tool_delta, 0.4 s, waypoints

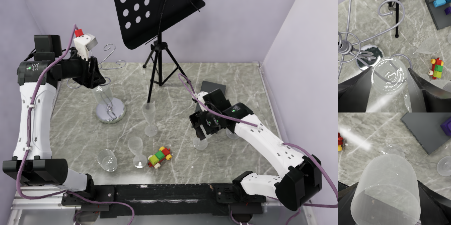R 163 801 410, -26 88 40, 84 0 54, 76. L -239 601 512, 54 57 62, 80 -10 -60, 55. Camera 966, 2 85 52, 100 -2 0

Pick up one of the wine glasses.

R503500490500500500480 L499503500498500501484
